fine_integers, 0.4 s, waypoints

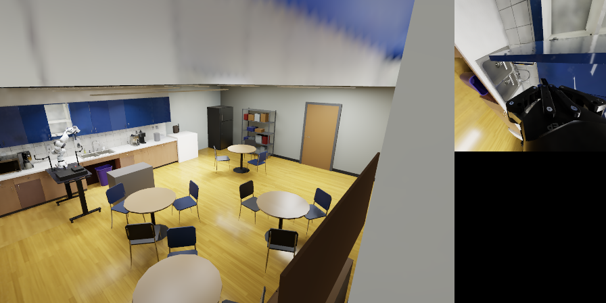R 136 -448 775, 85 -27 -45, 42 -16 89, 0. Camera -5856 957 1906, 64 -71 -30, -74 -67 0
13638,-44846,77483,17328,12407,7932,0

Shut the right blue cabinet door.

18525,-44347,77656,16970,12370,7904,29
